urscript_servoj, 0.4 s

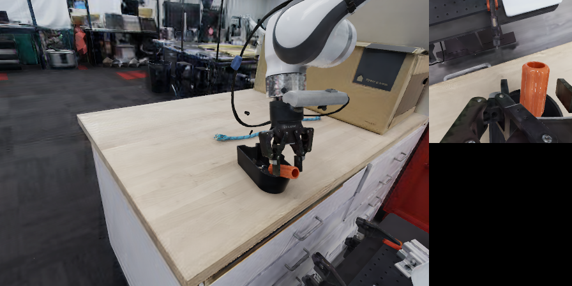R joints -20 -3 33 -141 14 117 18, 353 128 83, -37 10 -92, 25 97 0, 60. Camera 103 563 385, 68 -56 -47, -59 -80 8
servoj([-0.3475, -0.0518, 0.5847, -2.4670, 0.2466, 2.0446, 0.3095])
rq_move(82)

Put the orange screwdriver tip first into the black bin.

servoj([-0.3536, -0.1141, 0.5681, -2.3784, 0.2533, 1.8927, 0.3058])
rq_move(1)
